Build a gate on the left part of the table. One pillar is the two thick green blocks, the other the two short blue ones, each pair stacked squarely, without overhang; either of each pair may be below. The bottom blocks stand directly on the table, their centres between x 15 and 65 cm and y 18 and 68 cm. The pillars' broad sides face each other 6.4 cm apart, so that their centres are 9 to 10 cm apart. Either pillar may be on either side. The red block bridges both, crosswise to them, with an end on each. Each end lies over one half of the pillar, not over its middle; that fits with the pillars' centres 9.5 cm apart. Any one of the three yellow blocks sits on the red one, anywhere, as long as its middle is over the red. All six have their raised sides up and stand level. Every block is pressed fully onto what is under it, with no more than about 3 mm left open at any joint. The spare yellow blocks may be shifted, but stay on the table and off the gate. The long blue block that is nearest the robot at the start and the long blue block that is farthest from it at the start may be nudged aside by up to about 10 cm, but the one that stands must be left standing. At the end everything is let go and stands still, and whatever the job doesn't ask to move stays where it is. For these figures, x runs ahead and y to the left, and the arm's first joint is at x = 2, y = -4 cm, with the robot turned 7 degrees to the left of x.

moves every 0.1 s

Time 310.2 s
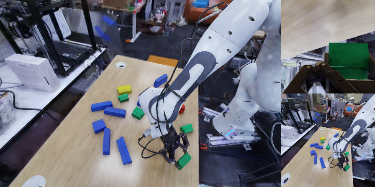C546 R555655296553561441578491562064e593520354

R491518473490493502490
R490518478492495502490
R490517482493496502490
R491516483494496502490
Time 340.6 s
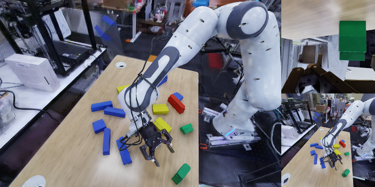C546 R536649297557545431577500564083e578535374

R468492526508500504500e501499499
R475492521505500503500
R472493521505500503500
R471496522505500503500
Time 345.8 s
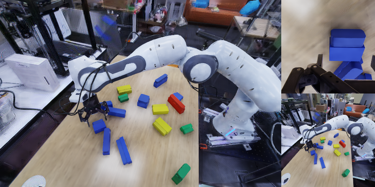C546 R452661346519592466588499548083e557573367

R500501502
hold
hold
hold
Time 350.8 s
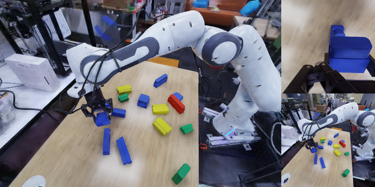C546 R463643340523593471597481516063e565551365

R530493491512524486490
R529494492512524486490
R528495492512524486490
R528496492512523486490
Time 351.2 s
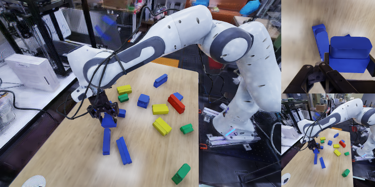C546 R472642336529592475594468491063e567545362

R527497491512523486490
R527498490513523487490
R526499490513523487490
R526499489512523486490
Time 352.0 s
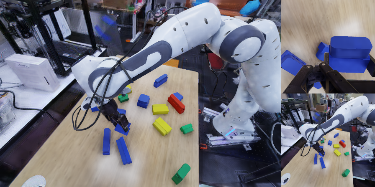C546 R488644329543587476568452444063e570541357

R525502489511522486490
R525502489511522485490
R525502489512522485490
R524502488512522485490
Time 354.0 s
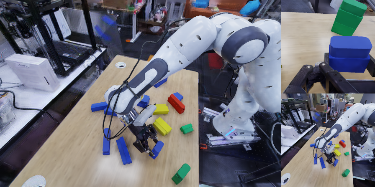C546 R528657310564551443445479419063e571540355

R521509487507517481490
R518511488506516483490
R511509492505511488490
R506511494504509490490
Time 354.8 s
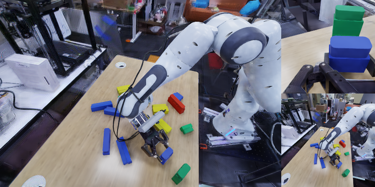C546 R538661306562540432427497431063e571540356

R493513498502503497490
R492513499502502498490
R492513499502502498490
R491511500
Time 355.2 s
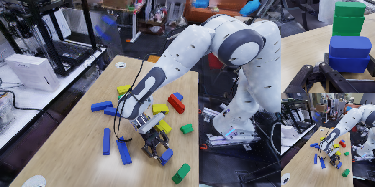C546 R539663305562539432426498432063e570542356

R490510500
R490509500
R489508499
R489507499
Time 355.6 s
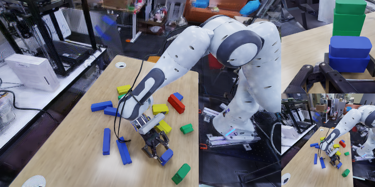C546 R539664305561539431426499433063e569542356

R489506499
R489506499
R489505499
R490505499
R491504499
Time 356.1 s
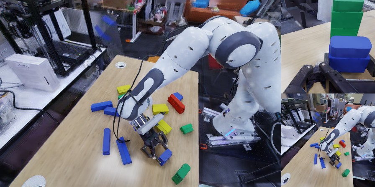C546 R537665305561539431425499434063e569543356

R495503499
R498501499
hold
R502498500
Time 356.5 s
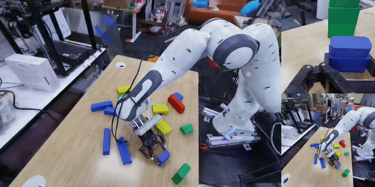C546 R536667305561540431425500434063e568545355

R503497500
R503497501
R502497501
R501497501
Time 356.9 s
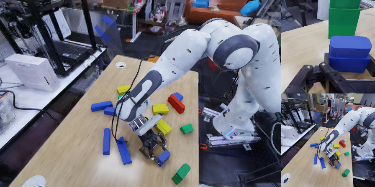C546 R536666305561539432426500433063e568545355

R501498501
R501498500
hold
hold
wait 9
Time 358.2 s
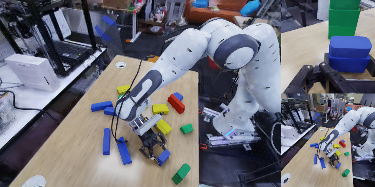C546 R536666305561539432426500433063e568544355

R502500500500500500520
R501500500500500501520
R500500500500500501520
R500500500500500501515
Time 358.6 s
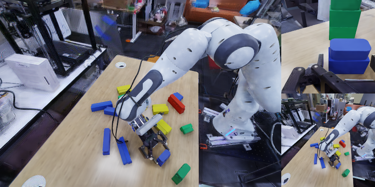C546 R537665305562539432426500433082e568544355

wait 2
R499502500
R499502500
R499502500
R499502500
R499502500
hold
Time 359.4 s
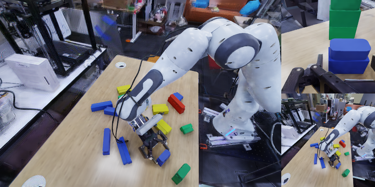C546 R537666305561540432426500433083e568544355

R498496502
R497489503
R494479510500499501500
R492470516501498503500
R489466528502496506500
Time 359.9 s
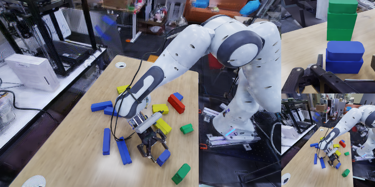C546 R534662306560542432426497433083e570541356

R487465538503493508500
R491473535503494507500
R492479538503492509504
R492485542504490511500
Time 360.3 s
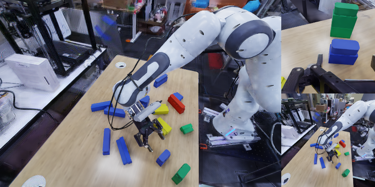C546 R530654316558550436429492430085e575535357

R494489540504490511500
R492491544504489514500
R491492548505488516500
R494495540505490513500
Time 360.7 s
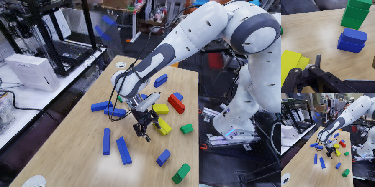C546 R526651327556560443439484423087e579532359

R497495542505490515500
R499497545505488517500
R502498550505486520500
R505497553505485521500
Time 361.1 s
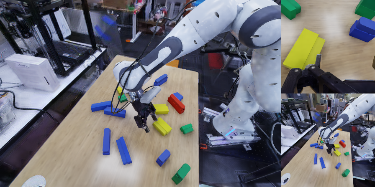C546 R524651339549572452452476416087e584527360

R508497553505485521500
R511497552505485521500
R514498550505484521500
R517499549505484521500
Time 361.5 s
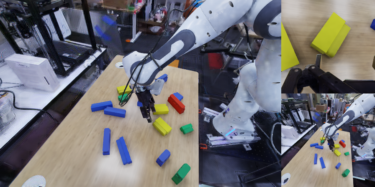C546 R525652353538584461471470409087e593521361

R520500547504484521500
R522499546504484520500
R524499546504484520500
R526498545504484520500
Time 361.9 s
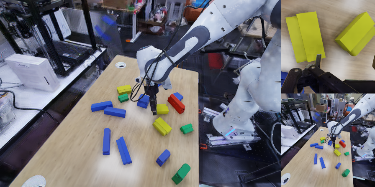C546 R529654365525591467490469406087e601516362

R528498544504483521500
R530497543504483521500
R532496542504483521500
R533496540503484520500
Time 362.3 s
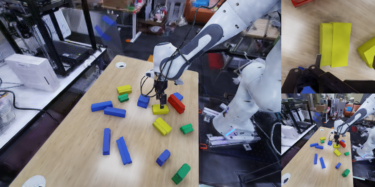C546 R538655379508596474516473405087e614511363

R524494526501489514500
R524494524500490515500
R523495524500489517500
R518495520500491514500
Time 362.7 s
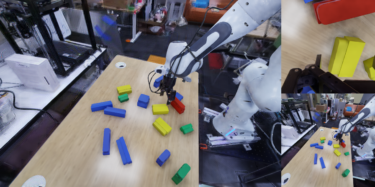C546 R546656387496597476532478408087e622510363

R523496523500491514500
R525495525500490516500
R520494521500491514500
R525494523500491515500
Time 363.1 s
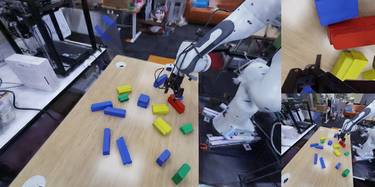C546 R555657394485596475544484412087e628509364

R527493523500490516500
R518493517500493513500
R520493516500494513500
R519492514500494512500
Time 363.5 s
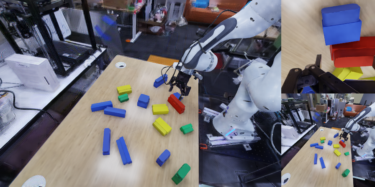C546 R564658400477594474553490416087e633509365

R520493514500494512500
R515492512500495510500
R510492512499496511500
R505492512499496511500
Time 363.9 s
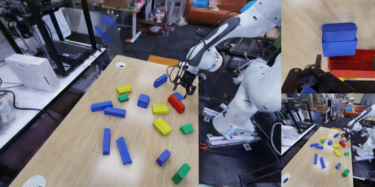C546 R571659403471592473559495420087e637509366

R502492512498496510500
R499492510498497508500
R496493509498498507500
R494495510498498507500
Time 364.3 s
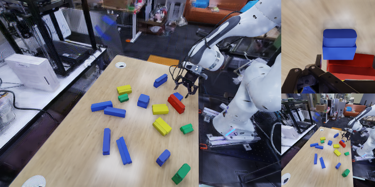C546 R573659405467590472562499422087e639509367

R493496510498499506500
R492498509498499504500
R491501508498500503500
R490503507
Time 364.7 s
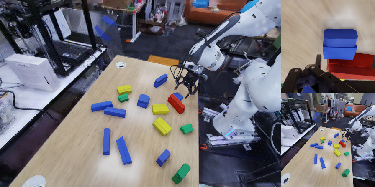C546 R573659405463589472563501422087e639509367

R491504507
R491503508
R491501510
R490499511
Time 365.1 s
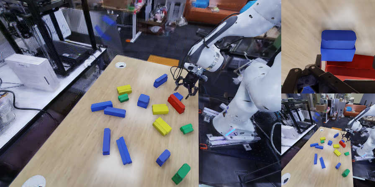C546 R574661404464588471563500422087e637509368

R490498511
R490497511
R492498509
R495500506
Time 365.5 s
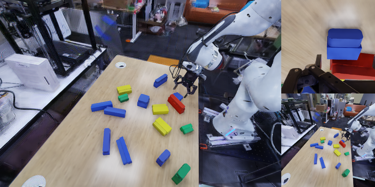C546 R571660406462588471563501422087e635509369

R498501503
hold
hold
hold
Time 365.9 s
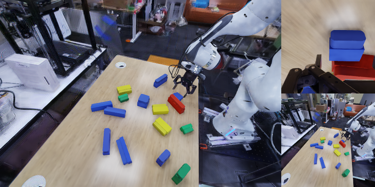C546 R571661407463588470563500422087e633509369

R500498499
R500498499
R500498499
R500498499
R500498499
R500498499
R500498499
R500498499
R500498499
R500498499
R500498499
R500498499
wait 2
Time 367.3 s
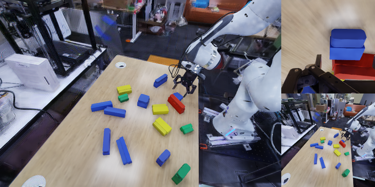C546 R571660407463588470563500422087e634509369

hold
hold
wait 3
R499506499
R498512498501499499500
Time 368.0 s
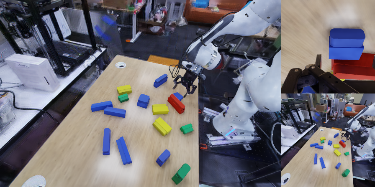C546 R571660406462588470563500422087e634509369

R498512498
R498517498
R498520498501499497500
R498521499501499496500
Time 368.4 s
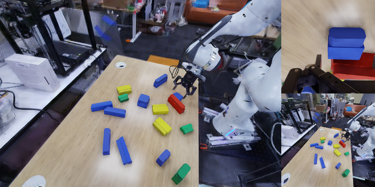C546 R570662405460587470562502422087e632509370

R498520501501498496500
R497520503501498496500
R496519504501498496500
R495517504501498496500
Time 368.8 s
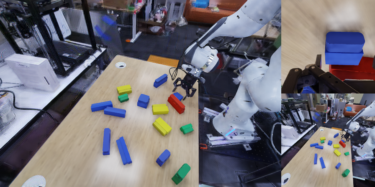C546 R571664404461587470562501422087e628510371

R495516503501498497500
R495515502501499497500
R495513502501499497500
R496512502501498497500
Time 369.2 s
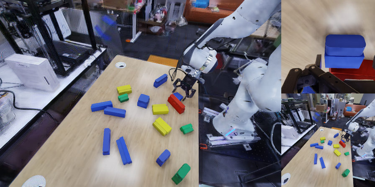C546 R571666404461587470562501422087e625510371

R495511503501498497479
R495510503501498498479
R495510503501499498479
R496510502501499498495
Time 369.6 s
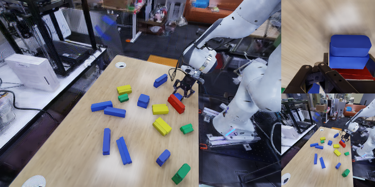C546 R570666404461587471562502422066e623510371

R497510502500498497500
R500509501500498497500
R501507501
R502504501
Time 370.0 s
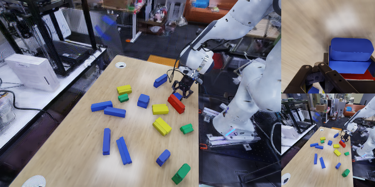C546 R569669405464588470564500423066e618511372

hold
R501497500
R500496499
R500496499500501501460
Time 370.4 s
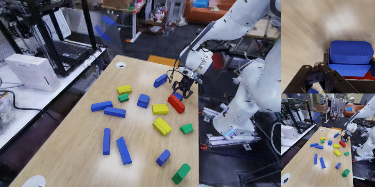C546 R570670405465589470564499423066e617512372

R500496499500501501460
R500496499500501501460
R500496499500501501460
R500496499500501501460
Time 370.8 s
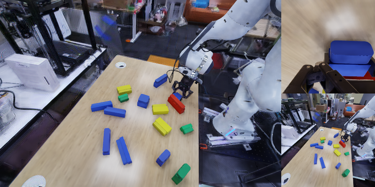C546 R569670405465589470564500423064e617512372

R500496499500501501460
R501497499
R502498499
R503499500
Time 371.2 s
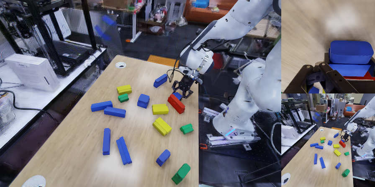C546 R569669405463588470564500423064e619511372

R502500501
R502501501
R501501501
hold
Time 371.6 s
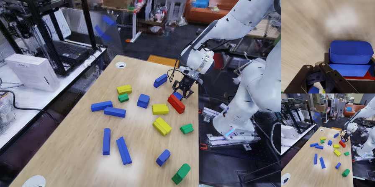C546 R569668405463588470563500422064e619511372

hold
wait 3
R500495500
R500489500
R500473500
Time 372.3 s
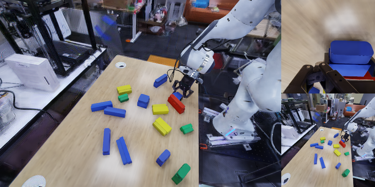C546 R570668405465589470563499423064e622511371

R499458500
R495440498500502501490
R492426494500504502490
R484421487500506499490
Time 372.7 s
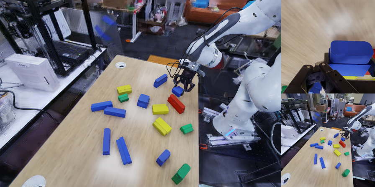C546 R568653406468590471562497422064e640509365

R479422481500508495490
R473433475499510489490
R470446471499512483490
R468462470498513480490
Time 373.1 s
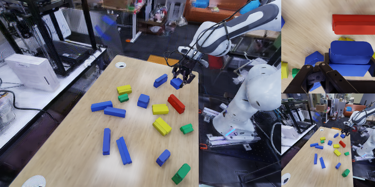C546 R559632399472593476551493414064e656511350

R468474472497513478490
R476486481497509482490
R477493481496509481490
R476497480496511479490
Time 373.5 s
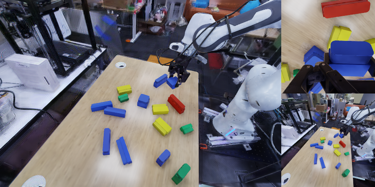C546 R552625392482596478539487409064e654511347

R472500475495513476490
R469502471495514475490
R469506469495514474490
R470509469495514474490
